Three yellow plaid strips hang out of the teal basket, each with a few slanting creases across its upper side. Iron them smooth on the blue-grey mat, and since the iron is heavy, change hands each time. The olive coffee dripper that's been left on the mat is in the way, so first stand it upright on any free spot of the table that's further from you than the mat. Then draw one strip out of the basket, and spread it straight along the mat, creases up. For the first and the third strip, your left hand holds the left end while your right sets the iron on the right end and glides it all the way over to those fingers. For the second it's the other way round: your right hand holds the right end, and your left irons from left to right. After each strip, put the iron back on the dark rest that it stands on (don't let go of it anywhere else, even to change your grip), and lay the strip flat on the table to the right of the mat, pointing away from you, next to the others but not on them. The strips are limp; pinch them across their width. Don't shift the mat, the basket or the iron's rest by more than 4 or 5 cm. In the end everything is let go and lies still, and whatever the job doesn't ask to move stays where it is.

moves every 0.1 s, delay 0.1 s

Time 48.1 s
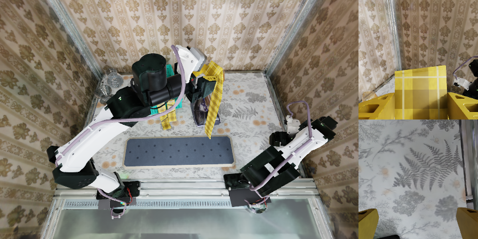C560 R617679322506596528599498487075 L528582339589508546546498411044

R499501479490498505500 L536489489504511494490
R494500485492498504500 L536491490504511494490
R491500489494498504500 L537490490504512493490
R490499490495499504500 L544489489504513492490
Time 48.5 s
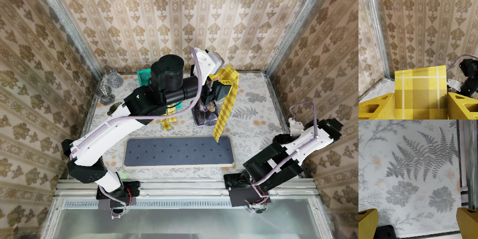C560 R619679319506597524599497488075 L539585337593507537537498407044

R490499491495499505500 L536490489504511494490
R490499492496499505500 L537493490503511494490
R491499493496499504500 L537494490503511494490
R493501494497500504500 L543494489504513494490
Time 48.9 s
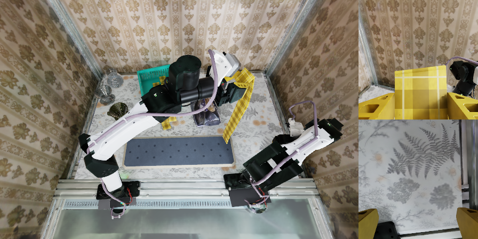C560 R618679317504598522599498489075 L551586336596505527528497404044

R495501496498500503500 L535496489503510495490
R498501498 L535503489503511496490
L535507489502511497490
L536506490503511496490
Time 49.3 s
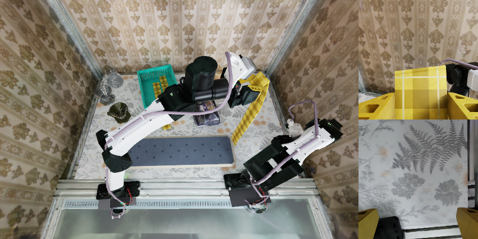C560 R616679316501598520599501489075 L562590334598504518518497402044

L535516489503511499490
L532525488502512501490
L523517490503509500490
L513521490503508502490
